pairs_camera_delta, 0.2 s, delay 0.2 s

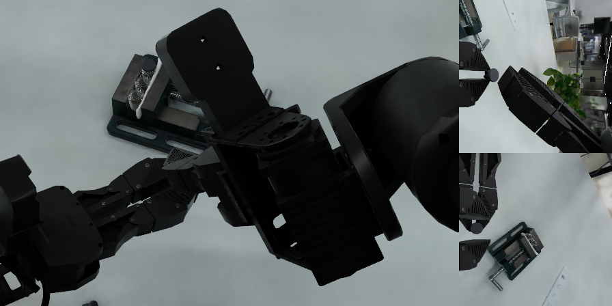R -30 -1 636, -35 -8 93, 81 -52 26, 29. L -43 27 684, 78 -37 51, 59 72 -37, 11. Camera 772, 0 -47 -88

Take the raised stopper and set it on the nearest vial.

R: position x=-6 y=+1 z=+13 rotation rx=+0.4 ry=+0.3 rz=-0.7 grip=-2 | L: rotation rx=-0.1 ry=+0.0 rz=+0.0 grip=-11
